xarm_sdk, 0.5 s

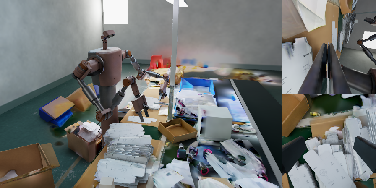R 505 -386 230, 34 -2 -94, -7 -100 -1, 78. L 429 309 103, -2 -90 -44, -2 -44 90, 2. Camera 944 -1676 907, -32 88 -34, 94 34 0
right.set_servo_cartesian([504.6, -386.5, 230.4, -179.7, -19.8, -4.1])
right.set_gripper_position(849)
left.set_servo_cartesian([428.7, 308.6, 102.7, 116.1, -0.4, -1.6])
left.set_gripper_position(19)

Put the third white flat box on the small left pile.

right.set_servo_cartesian([504.7, -386.5, 230.5, -179.6, -19.8, -4.2])
left.set_servo_cartesian([432.7, 358.4, 72.4, 116.6, 0.2, -2.1])
left.set_gripper_position(0)
